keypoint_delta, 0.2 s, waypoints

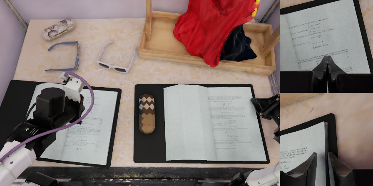R 441 811 332, -18 35 92, 86 52 -3, 18. L -225 717 274, 26 66 71, 94 0 -34, 0. Camera 841, -3 91 42, 100 3 0

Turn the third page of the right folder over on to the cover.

R500498500504502500496497501 L500500500
